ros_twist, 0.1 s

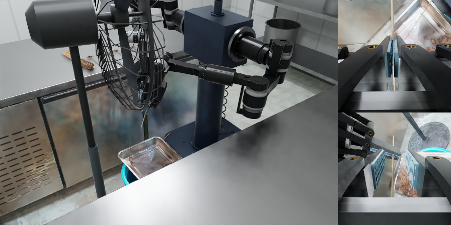R 417 -30 741, 40 68 -61, 31 -73 -61, 28. L 439 25 698, 9 -38 -92, -75 58 -32, 1. Camera 1024 1099 1522, -46 -69 -56, -83 56 0

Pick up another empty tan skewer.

right_twist: {linear: {x: 0.000, y: 0.000, z: 0.000}, angular: {x: 0.00, y: 0.00, z: 0.00}}
right_gripper: {position: 0.029}
left_twist: {linear: {x: 0.039, y: -0.016, z: 0.043}, angular: {x: 0.00, y: 0.00, z: 0.00}}
left_gripper: {position: 0.000}
